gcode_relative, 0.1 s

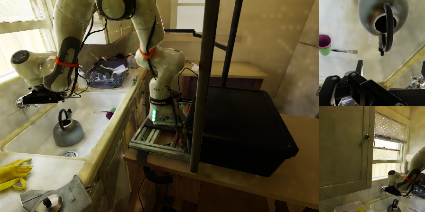R 550 184 159, 31 -43 -85, 86 51 6, 84. Camera -247 763 600, 27 -82 -51, -95 -31 0

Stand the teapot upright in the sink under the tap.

M2
